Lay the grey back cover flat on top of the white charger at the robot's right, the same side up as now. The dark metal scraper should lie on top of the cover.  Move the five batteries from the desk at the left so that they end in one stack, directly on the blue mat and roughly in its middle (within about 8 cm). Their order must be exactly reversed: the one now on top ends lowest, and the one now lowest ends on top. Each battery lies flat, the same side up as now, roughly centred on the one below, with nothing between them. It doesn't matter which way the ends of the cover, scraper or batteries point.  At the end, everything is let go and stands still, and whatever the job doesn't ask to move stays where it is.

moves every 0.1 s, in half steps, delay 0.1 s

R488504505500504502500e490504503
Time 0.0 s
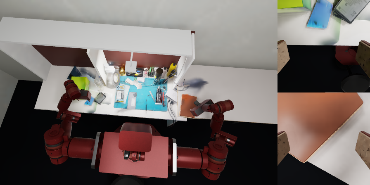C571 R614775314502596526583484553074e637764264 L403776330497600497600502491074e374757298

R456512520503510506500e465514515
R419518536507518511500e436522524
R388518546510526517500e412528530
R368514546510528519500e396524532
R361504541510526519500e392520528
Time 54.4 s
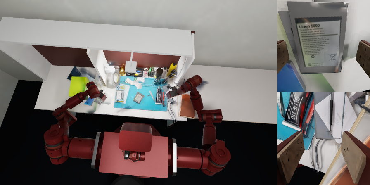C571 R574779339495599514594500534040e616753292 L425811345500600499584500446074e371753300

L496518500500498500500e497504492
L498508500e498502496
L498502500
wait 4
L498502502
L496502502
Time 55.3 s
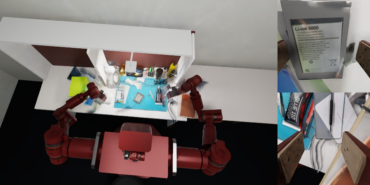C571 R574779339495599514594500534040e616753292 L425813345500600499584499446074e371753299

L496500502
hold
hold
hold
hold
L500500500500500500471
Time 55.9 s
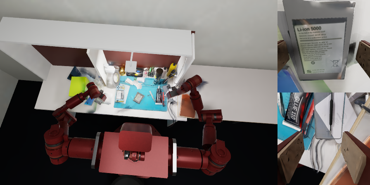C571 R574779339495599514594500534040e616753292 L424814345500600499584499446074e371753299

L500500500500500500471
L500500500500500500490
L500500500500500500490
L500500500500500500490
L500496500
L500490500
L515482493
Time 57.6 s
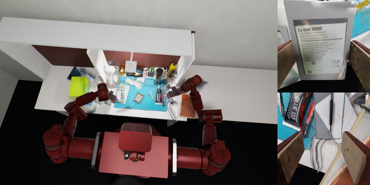C571 R574779339495599514594500534040e616753292 L449794336501600499584499446056e391751309

hold
L516504501e509498505
L562516502498502496490e536488517
L617530503497506494490e567474532
L651540504499506494490e596460539
L663542507501504494490e612448538
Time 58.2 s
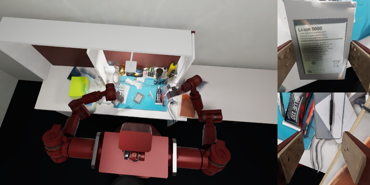C571 R574779339495599514594500534040e616753292 L466800336502600498583497445056e401747313

L658540516508500495490e619440529
L641532529514496497490e616436519
L618522539518496496490e603440509
L588510538518496496490e578452501
L551502525512498497490e546472498
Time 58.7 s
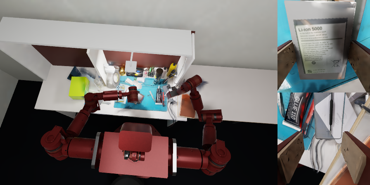C571 R574779339495599514594500534040e616753292 L503809343507599508584499446056e428733320

L519500510e516490499
hold
hold
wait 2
L500506500492500505490
L500514498487500509490
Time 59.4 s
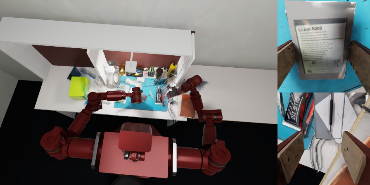C571 R574779339495599514594500534040e616753292 L507810345507599510584500447056e434730319

L502512496485500509490
L502508496485500509490
L502506498490498505490
L504504498
L502502500500500500519
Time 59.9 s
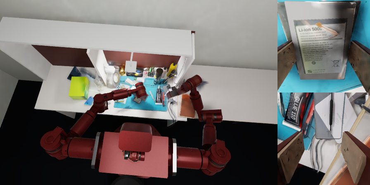C571 R574779339495599514594500534040e616753292 L508812345500600499585499447056e444728315

L500500500500500500519e497492506
L500500500500500500505e497492506
hold
hold
hold
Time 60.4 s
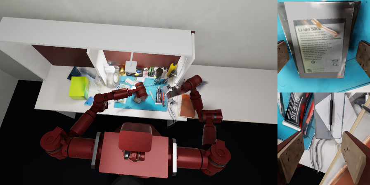C571 R574779339495599514594500534040e616753292 L508812345500600499585500447074e444727316

L500494500
L500486500
L479476490508500495500
L458468480515500491500
L433456474513502493500
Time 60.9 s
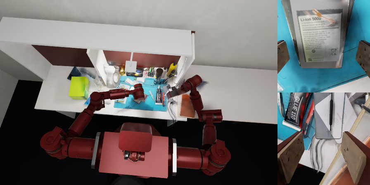C571 R574779339495599514594500534040e616753292 L505808342503600503585499447074e436726319

L422446463510502495500
L418442461498500500500e412474526
L418444461491500507500e434468520
L418442461489500509500
L420442457487500507500
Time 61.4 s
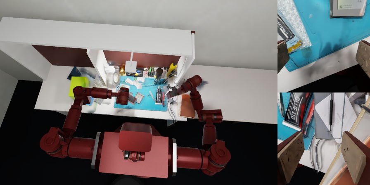C571 R574779339495599514594500534040e616753292 L484793332503600504584500446074e412723327

L454468478494500505500
L490494497
hold
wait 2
L494504505498500498500e492510497
L484512520497500492500e471536487
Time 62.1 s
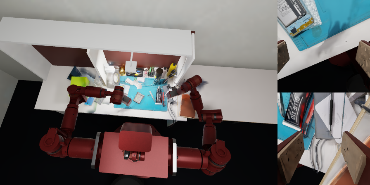C571 R574779339495599514594500534040e616753292 L476787328500600500584500446074e404722327

L463526538499500488500e445566473
L433542552499498490500e426590455
L395558556499494494500e414598436
L358572549500492500500e404596418
L335580535501490506500e407582410
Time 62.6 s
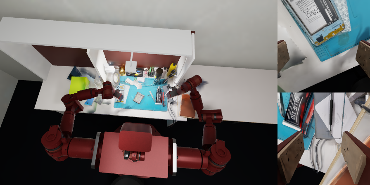C571 R574779339495599514594500534040e616753292 L458797341508600500584493447074e388740317

L333574515499490510500e418564413
L355558499497492512500e439542427
L409536494497494510500e464522455
L465514495e488508483
L494502499
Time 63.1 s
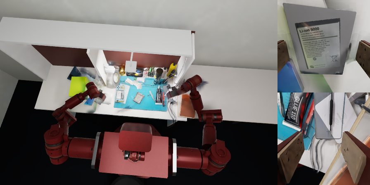C571 R574779339495599514594500534040e616753292 L423812344499600499588500453074e371753299

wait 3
L500506500e498502498
L498516498e497504494
L498516498e497506492
L498508498e498502496
hold
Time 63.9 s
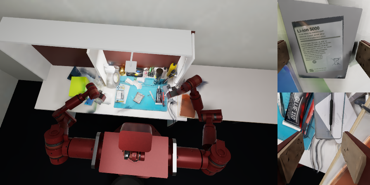C571 R574779339495599514594500534040e616753292 L423814344500600499588500453074e371754298

hold
hold
hold
L500502500
L500502500
L500502500
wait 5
L500502500500500500479
L500500500500500500479
L500500500500500500489
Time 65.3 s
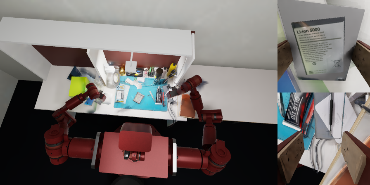C571 R574779339495599514594500534040e616753292 L423815344500600500588500453064e371754298

L500500500500500500489
L500500500500500500489
L500496500
L500490500
L518482494
L533474489500502500490
L549462483500506498490
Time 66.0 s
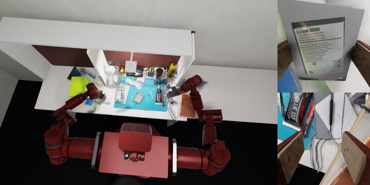C571 R574779339495599514594500534040e616753292 L424812343499600499588501453064e372754299

L558456479500506500490
L564454476500506500490
L564452476
L562454478502506500490
L562454478502506500490
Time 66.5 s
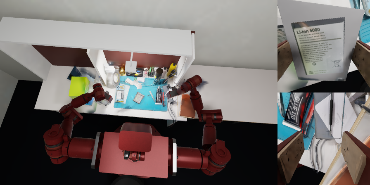C571 R574779339495599514594500534040e616753292 L440800337500600499586500449064e382753305

L535472487
L510494497
hold
hold
L518504500498502498490e509494507
L566514502496506496490e536484523
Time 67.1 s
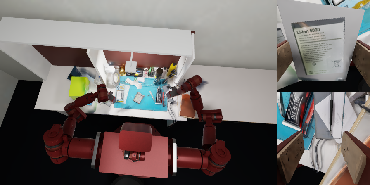C571 R574779339495599514594500534040e616753292 L448796335500600500585500447064e391752309

L623526503495508494490e572468540
L659532501497506494490e599450549
L669536507501504494490e615436548
L662534519508502495490e622426537
L642528533514496497490e619422525
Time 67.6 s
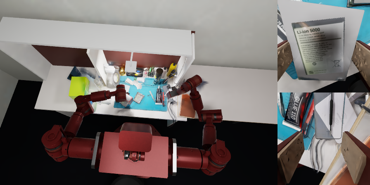C571 R574779339495599514594500534040e616753292 L484805336505600498582495443064e412741318

L615516546518494496490e604428513
L585506548518494496490e581444503
L549498534514496497490e548466498
L517498512506498499490e518488498
hold
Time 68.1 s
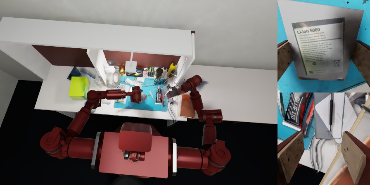C571 R574779339495599514594500534040e616753292 L508808345508599511584499446064e434726321

hold
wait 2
L500506500492500505490
L500512498487500509490
L502512496485500509490
L502510498485500509490
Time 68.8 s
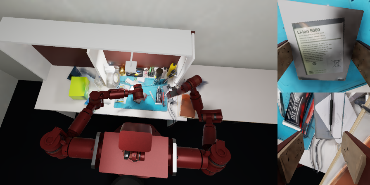C571 R574779339495599514594500534040e616753292 L508810346503600505585500447064e438726319

L502506496492500505490
L502504496
L500502500500500500514
L500500500500500500510
hold
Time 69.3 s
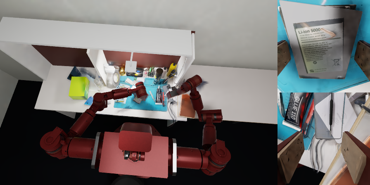C571 R574779339495599514594500534040e616753292 L508811345500600500584500446072e444725316

hold
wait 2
L500494500
L500486500
L481476490508500495500
L460466480515500491500e396482552
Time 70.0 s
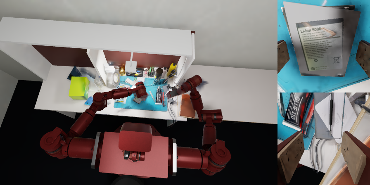C571 R574779339495599514594500534040e616753292 L507809344501600501584500446074e441724318

L433454474511500493500e386474549
L420444465508500495500
L418442461500500500500
L418442459491500507500
L420440459489500507500
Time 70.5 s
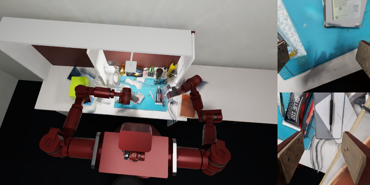C571 R574779339495599514594500534040e616753292 L489795335504600506585500447074e415719328

L420440459489500507500
L454468478494500505500
L490492497
hold
hold
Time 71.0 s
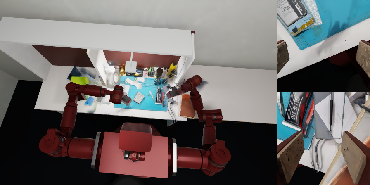C571 R574779339495599514594500534040e616753292 L476786329500600500585500447074e404716329

L498504504500500498500e492512497
L490512521499502492500e471542489
L472524541499502486500e443578473
L441542556499498486500e424604455
L399564562499494492500e412614434
L358580555500490500500e406612414
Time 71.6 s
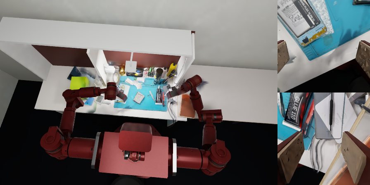C571 R574779339495599514594500534040e616753292 L467792339509600500583492445074e393732322

L329588536499486508500e409598404
L320584513497486512500e417576403
L345568496497490514500e434552420
L401542491497494510500e463528449
L463516495e486510481
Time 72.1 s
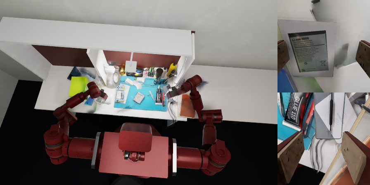C571 R574779339495599514594500534040e616753292 L425812345501600500589499454074e372753300

L496504498
hold
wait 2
L500506500e500502498
L500516500e500504496
L498518500e500504496
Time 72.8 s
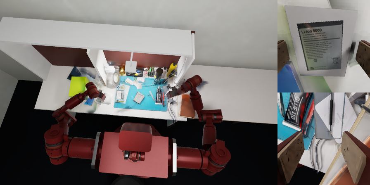C571 R574779339495599514594500534040e616753292 L422814345500600499589500454074e371754298

L500510500e500502498
hold
hold
hold
hold
L498500500500500500480
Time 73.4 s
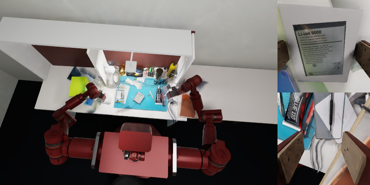C571 R574779339495599514594500534040e616753292 L422816345500600499589500454074e371754298

L500500500500500500480
L500500500500500500489
L500500500500500500489
L500500500500500500489
L500494500
L500490500
L516482495500502500490
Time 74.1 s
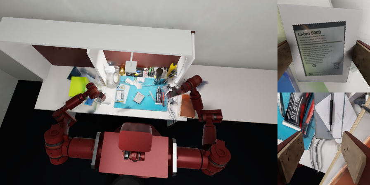C571 R574779339495599514594500534040e616753292 L422816345500600499589500454065e371754298

L533474487
L549462481500506500490
L558456479500508500490
L562454478502506500490
L564452476500506500490
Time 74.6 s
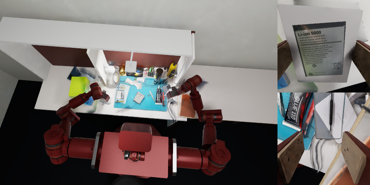C571 R574779339495599514594500534040e616753292 L434806341500600500587500451065e378754302

L562454476500508500490
L562454478500508500490
L535474487
L510492497
hold
